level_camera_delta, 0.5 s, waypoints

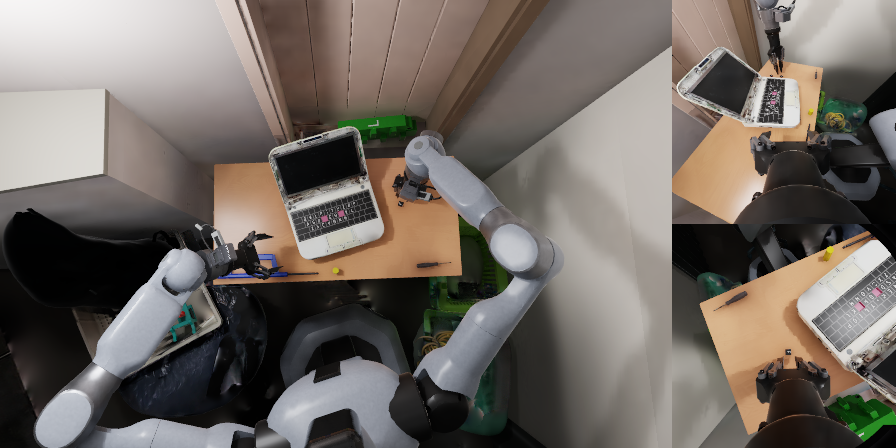R 198 1336 263, -6 99 -16, -94 0 35, 28. L -169 1237 93, 62 76 19, 34 -4 -94, 87. Camera 1363, 0 99 14, 100 0 0

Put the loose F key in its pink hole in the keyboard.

R497511489499501500499 L500500500500500500499
